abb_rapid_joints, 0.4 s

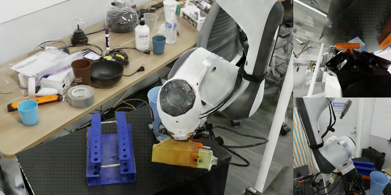R joints -10 21 0 -143 -109 150 154, 447 -137 47, 29 -53 -80, 87 50 -2, 11. Camera 1 507 727, 55 -60 -58, -74 -67 0
MoveAbsJ [-10.5,21.0,-0.2,-143.3,-109.2,149.7,153.6], vmax, fine, tool0;
g_MoveTo 11.3;

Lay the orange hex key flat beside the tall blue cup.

MoveAbsJ [-10.4,22.7,0.6,-143.7,-110.9,149.5,155.3], vmax, fine, tool0;
g_MoveTo 0.0;
